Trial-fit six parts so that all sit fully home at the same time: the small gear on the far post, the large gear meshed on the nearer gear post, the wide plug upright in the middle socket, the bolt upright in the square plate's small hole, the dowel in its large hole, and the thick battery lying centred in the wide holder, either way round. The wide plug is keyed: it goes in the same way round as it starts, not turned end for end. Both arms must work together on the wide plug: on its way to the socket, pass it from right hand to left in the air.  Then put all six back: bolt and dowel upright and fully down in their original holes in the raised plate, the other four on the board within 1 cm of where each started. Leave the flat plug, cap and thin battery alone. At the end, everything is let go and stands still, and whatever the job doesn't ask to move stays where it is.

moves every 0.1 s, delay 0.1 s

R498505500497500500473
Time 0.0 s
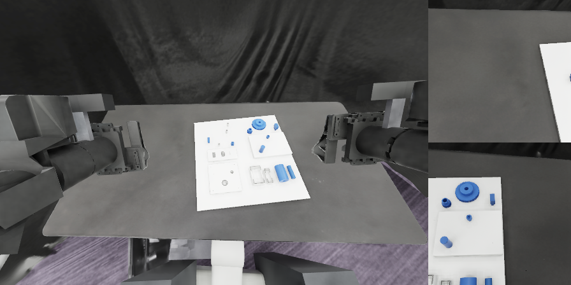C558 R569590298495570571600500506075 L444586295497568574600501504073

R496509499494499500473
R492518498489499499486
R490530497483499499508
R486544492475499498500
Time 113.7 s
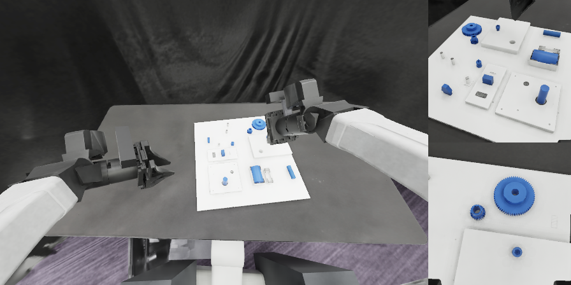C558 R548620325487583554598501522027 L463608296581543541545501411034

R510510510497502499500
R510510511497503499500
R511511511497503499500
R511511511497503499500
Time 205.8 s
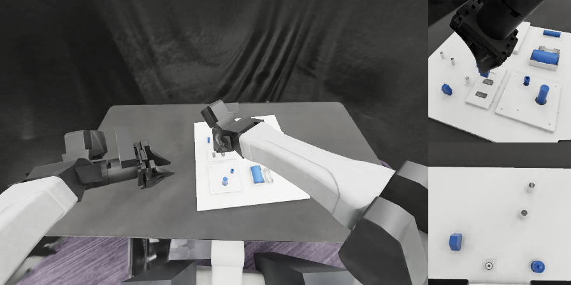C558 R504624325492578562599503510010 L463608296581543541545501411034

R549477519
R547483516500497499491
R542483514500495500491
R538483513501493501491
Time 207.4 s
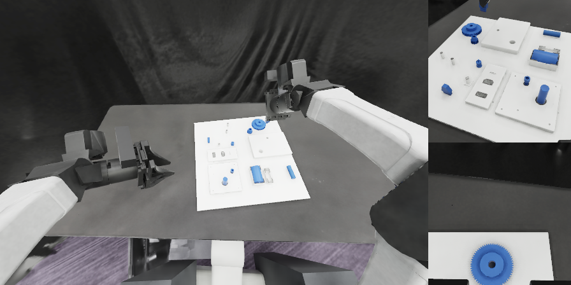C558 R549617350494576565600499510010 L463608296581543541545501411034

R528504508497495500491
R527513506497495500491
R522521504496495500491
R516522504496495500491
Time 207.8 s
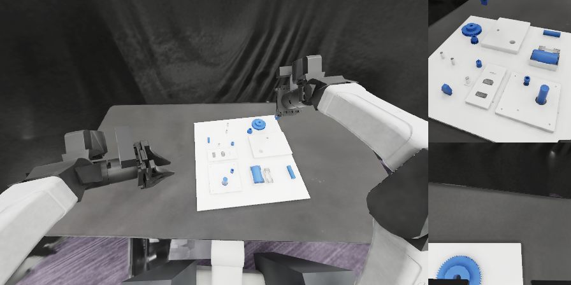C558 R560619354495576564600498509010 L463608296581543541545501411034

R508524502496495500491
R505521502497495501491
R503512502499496501491
R503512501499497501491
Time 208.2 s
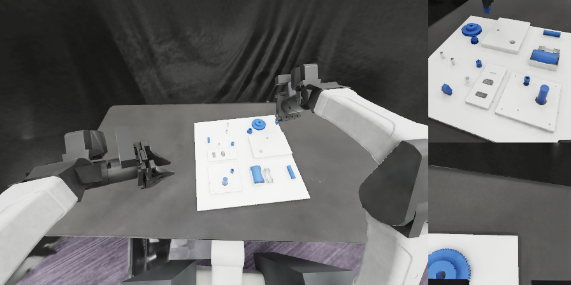C558 R561627354494580560599498512010 L463608296581543541545501411034

R503512501499497501491
R503514501499497501491
R503513501499497501491
R503513501499498501491
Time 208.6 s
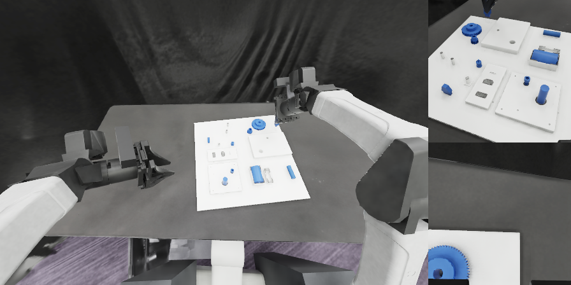C558 R561630354494581558599498512010 L463608296581543541545501411034

R503512501499498501491
R503512501
R503513501499498502491
R503512501
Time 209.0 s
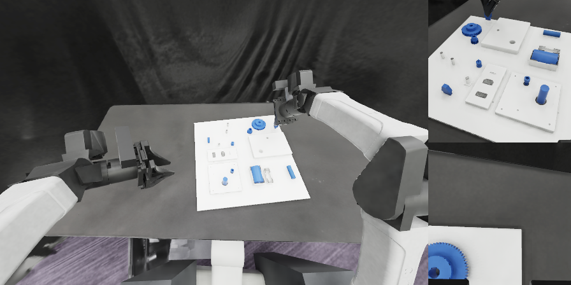C558 R561632354494582557599498512010 L463608296581543541545501411034

R503510501
R503507502
R502506502
R502506501
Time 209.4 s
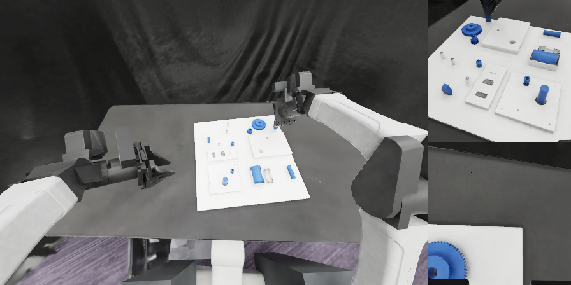C558 R561633354494582556599499512010 L463608296581543541545501411034

R502506501
R502506501
R503506500
R502506499
R500505498
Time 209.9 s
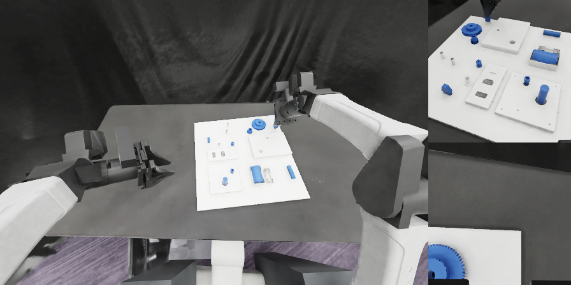C558 R562634354492582557599500513010 L463608296581543541545501411034

R499503499
R499502499
hold
hold
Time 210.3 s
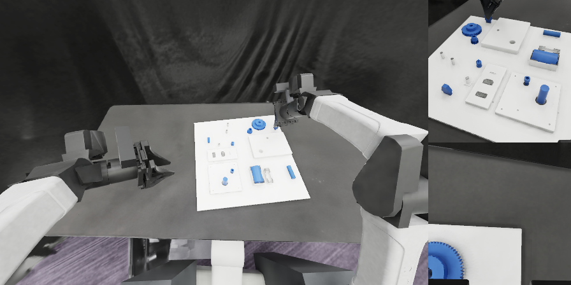C558 R562635354492582557599500514010 L463608296581543541545501411034

hold
R499500499499500499517
R499500499499500499517
R500500499499500499516
hold
R501498500
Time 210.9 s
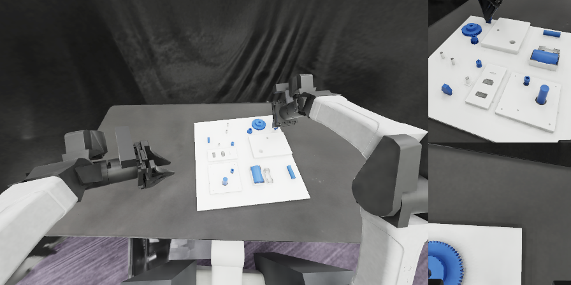C558 R562635354492582557599500514025 L463608296581543541545501411034

R500497500
R501497500
R502489501501501500500
R502481501503501500500
R501470502506500500500
R500460502508500500500
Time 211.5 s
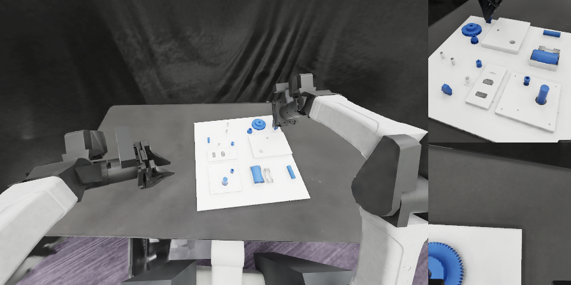C558 R562635354492582557599500514025 L463608296581543541545501411034

R500446503511500501500
R500433504514500501500
R493437497513499501500
R486450489510497501500
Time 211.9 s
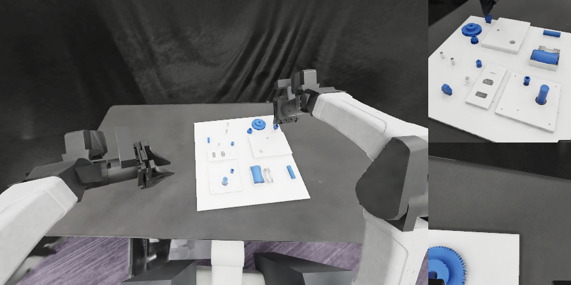C558 R562627355491578562599500514025 L463608296581543541545501411034

R478468477506494501500
R469482470504492501500
R470485476504492501500
R467481478507492502500
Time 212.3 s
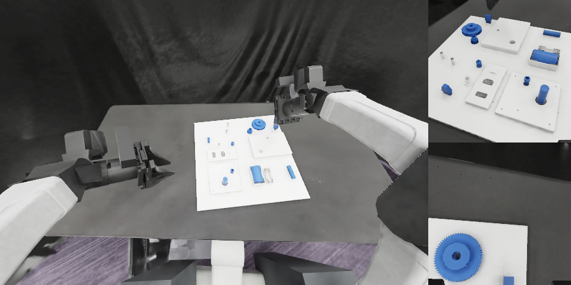C558 R556625346489580559598500519025 L463608296581543541545501411034

R468474481509492502500
R469472479510492503500
R465471479510491503500
R464473477510490503500
